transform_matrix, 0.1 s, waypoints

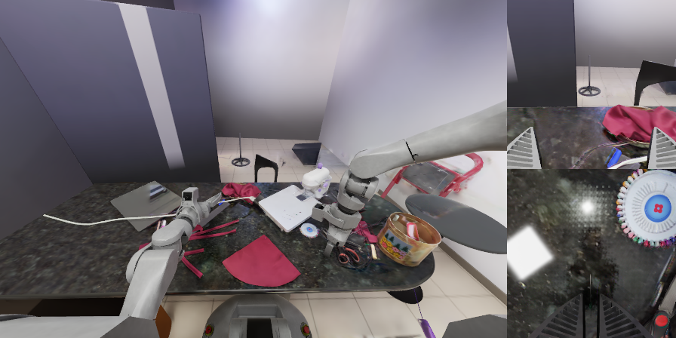R 249 -272 18, 0 1 -100, 75 -66 -1, 14. L 457 243 137, 95 -1 -30, -1 -100 1, 119. Base. Camera -115 25 614, 86 0 -50, 0 -100 0
right matrix: 0.657 0.754 -0.003 0.249 0.754 -0.657 0.006 -0.272 0.002 -0.006 -1.000 0.018; gripper: 0.014
left matrix: 0.299 -0.008 0.954 0.457 0.003 -1.000 -0.009 0.243 0.954 0.006 -0.299 0.137; gripper: 0.119
base: 0.000 0.000 0.000

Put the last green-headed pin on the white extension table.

right matrix: 0.654 0.756 0.001 0.251 0.756 -0.654 0.000 -0.274 0.001 0.001 -1.000 0.016; gripper: 0.008
left matrix: 0.312 -0.008 0.950 0.457 0.003 -1.000 -0.009 0.243 0.950 0.005 -0.312 0.137
base: 0.000 0.000 -0.001
